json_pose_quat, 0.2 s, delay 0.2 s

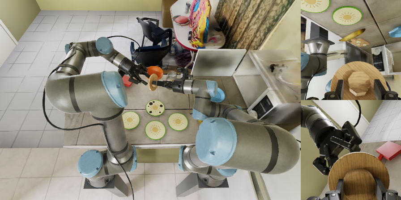R 418 -1 290, 43 83 -34, 51 -54 -67, 49. L 441 47 286, -39 -82 -42, 89 -45 5, 48. Camera -191 47 997, 57 -2 -82, -1 -100 1
{"right": {"position": [0.418, -0.001, 0.290], "rotation": [0.463, -0.810, -0.123, -0.337], "gripper": 0.049}, "left": {"position": [0.441, 0.047, 0.286], "rotation": [0.300, 0.724, 0.432, -0.447], "gripper": 0.048}}

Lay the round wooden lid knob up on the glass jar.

{"right": {"rotation": [0.463, -0.810, -0.123, -0.338], "gripper": 0.009}, "left": {"position": [0.440, 0.043, 0.282], "rotation": [0.285, 0.723, 0.435, -0.455]}}
